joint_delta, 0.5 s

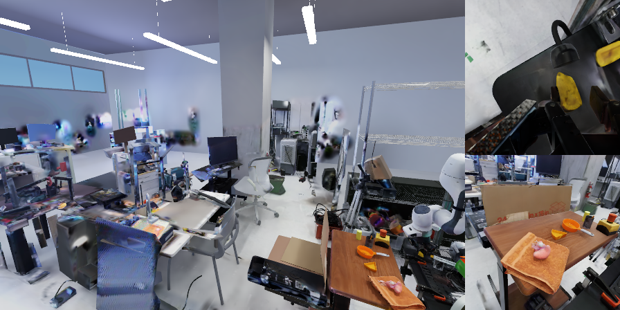R joints -5 15 -27 -157 -61 161 -34, 265 -214 15, -21 -33 -92, -88 47 3, 37. Camera 747 1379 888, 46 -86 -22, -88 -47 0

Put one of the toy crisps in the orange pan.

R491538487513466547527499
